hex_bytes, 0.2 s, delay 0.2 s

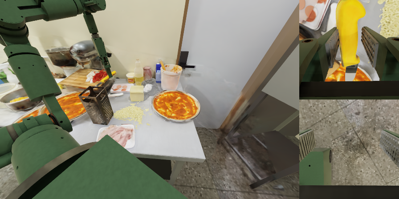R 540 589 -46, 18 95 24, 83 -1 -56, 85. L -271 285 640, 8 100 2, 53 -2 -85, 32. Base. Head 35 38. Camera 504, 0 62 79, 100 1 0

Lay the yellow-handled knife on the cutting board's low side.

8008008008008008000007327167CB89D8058E6C79800800800800800
